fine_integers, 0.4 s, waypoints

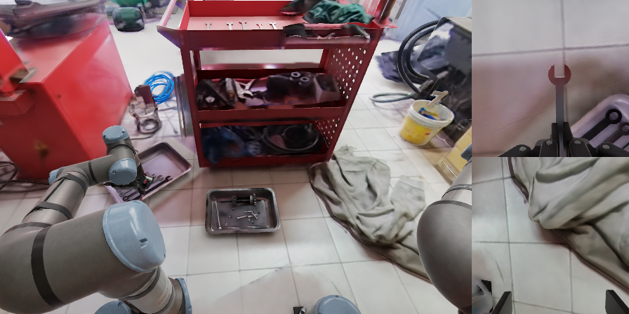R 223 -717 271, 0 38 -93, 0 -93 -38, 88. L 470 345 152, -1 0 -100, 0 100 0, 8. Camera -106 -15 959, 69 -3 -73, -3 -100 1
22288,-71728,27133,-27524,54,-21,8758,46960,34459,15207,-50,-31356,38,781

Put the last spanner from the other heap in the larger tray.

22300,-71732,27122,-27519,66,-5,8760,53128,38790,14523,9250,-29959,179,0
